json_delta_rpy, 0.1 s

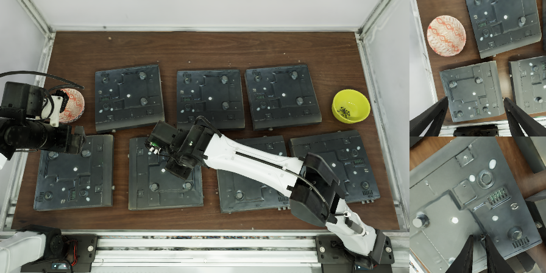R 232 80 51, 11 24 -96, 90 -43 0, 17. L 265 362 162, 32 -4 -95, -13 -99 0, 88. Camera -1 6 861, 36 0 -93, 0 -100 0

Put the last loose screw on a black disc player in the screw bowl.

{"right": {"position": {"x": -0.3, "y": 0.1, "z": -1.9}, "grip": 0.21}}
